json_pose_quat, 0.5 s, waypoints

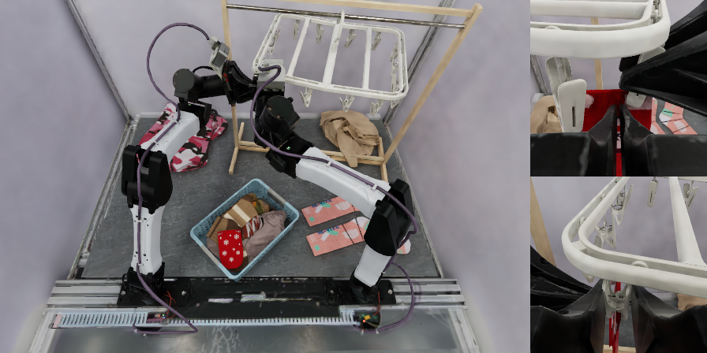R 421 -26 435, 98 -4 20, -5 -100 3, 20. L 438 -8 400, -6 -97 23, -100 7 2, 2. Camera -193 1 891, 57 -2 -82, -1 -100 2
{"right": {"position": [0.421, -0.026, 0.435], "rotation": [0.026, 0.631, -0.004, 0.775], "gripper": 0.020}, "left": {"position": [0.438, -0.008, 0.400], "rotation": [0.575, 0.429, -0.449, 0.532], "gripper": 0.002}}

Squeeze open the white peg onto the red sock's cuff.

{"right": {"rotation": [0.027, 0.632, -0.004, 0.775], "gripper": 0.011}, "left": {"position": [0.438, -0.008, 0.403], "rotation": [0.575, 0.429, -0.449, 0.533], "gripper": 0.001}}
